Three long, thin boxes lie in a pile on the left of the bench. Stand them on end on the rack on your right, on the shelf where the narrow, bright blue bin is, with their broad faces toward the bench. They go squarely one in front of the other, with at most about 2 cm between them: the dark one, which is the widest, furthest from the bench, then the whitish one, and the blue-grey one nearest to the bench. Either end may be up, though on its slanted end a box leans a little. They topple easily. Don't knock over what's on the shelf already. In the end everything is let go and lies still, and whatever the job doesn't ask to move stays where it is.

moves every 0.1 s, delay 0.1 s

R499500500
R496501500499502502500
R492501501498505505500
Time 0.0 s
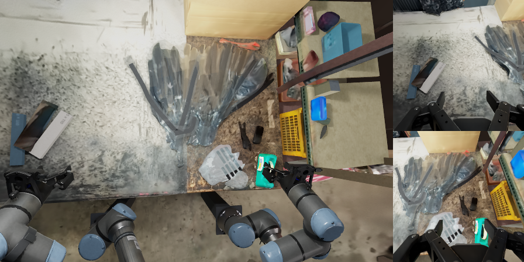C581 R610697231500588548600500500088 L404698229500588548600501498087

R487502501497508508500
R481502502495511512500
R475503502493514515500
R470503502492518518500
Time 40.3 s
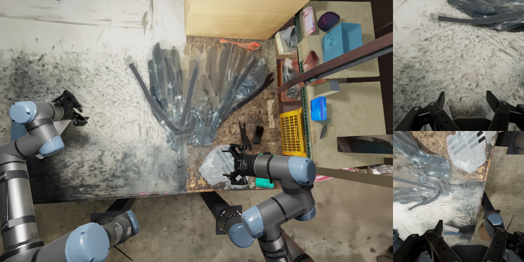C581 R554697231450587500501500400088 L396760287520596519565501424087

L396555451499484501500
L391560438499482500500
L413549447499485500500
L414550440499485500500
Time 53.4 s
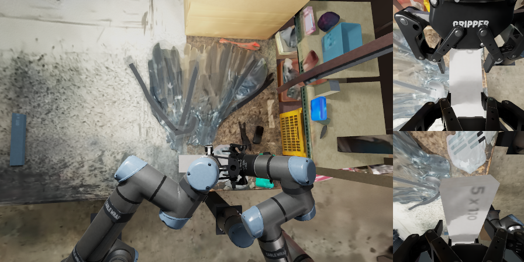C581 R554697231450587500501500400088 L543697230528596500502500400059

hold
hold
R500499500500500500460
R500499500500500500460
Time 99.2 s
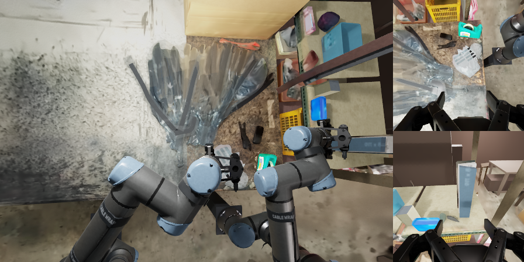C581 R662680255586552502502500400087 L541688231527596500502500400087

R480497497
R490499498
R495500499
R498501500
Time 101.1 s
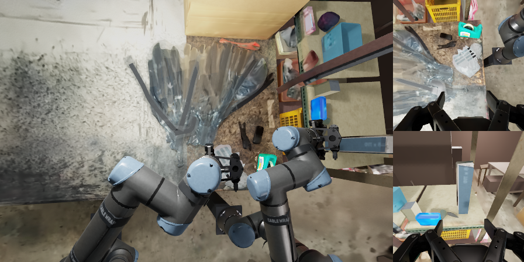C581 R655679254586550501502499400087 L541688231527596500502500400087

done
